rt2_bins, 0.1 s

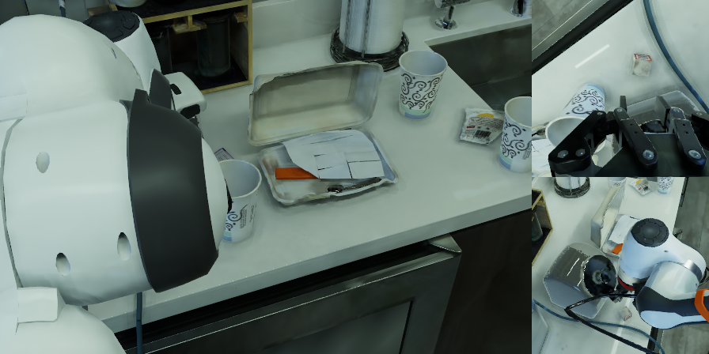R 587 -124 112, 18 -12 -98, 50 87 -2, 42. Camera -193 -38 859, 70 -22 -68, -30 -95 0

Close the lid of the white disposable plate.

0 133 117 140 124 125 136 248
